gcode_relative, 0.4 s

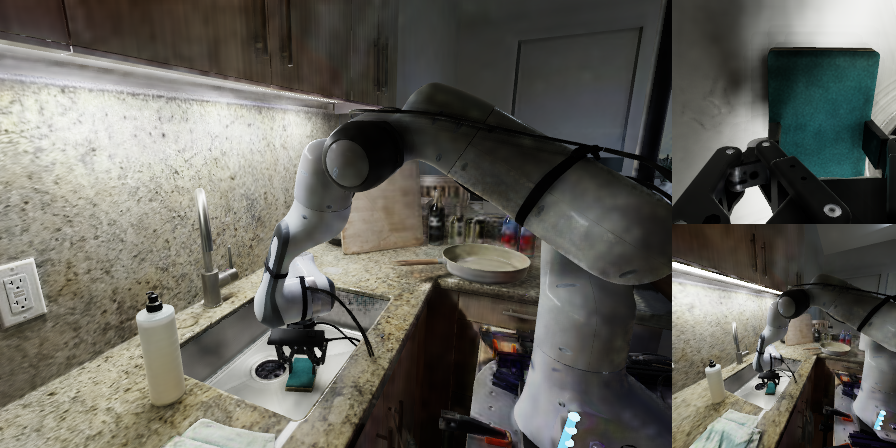R 561 -140 -149, 0 1 -100, 94 34 0, 60. Camera 125 546 476, 42 -87 -25, -90 -43 -2

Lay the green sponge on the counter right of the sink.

G91 G1 X0.2 Y0.0 Z50.1 A0.0 B0.0 C0.0 S20.2
